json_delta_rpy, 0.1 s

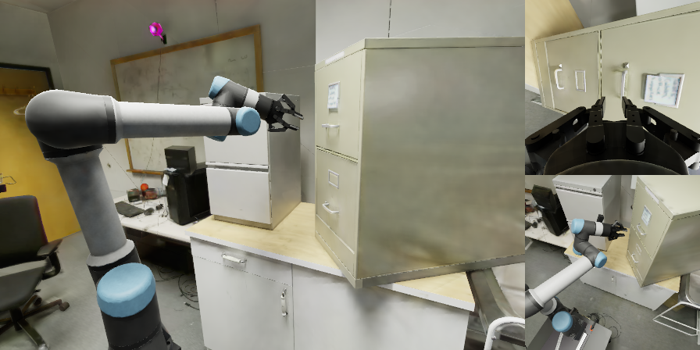R 569 -169 557, 62 -66 -42, 30 -30 91, 30. Camera -253 -555 592, 81 53 -24, 54 -84 -5

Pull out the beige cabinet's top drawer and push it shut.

{"arm": {"position": {"x": 0.3, "y": -2.1, "z": 4.2}, "rotation": {"roll": 0.0, "pitch": 0.1, "yaw": -0.1}, "grip": 0.36}}
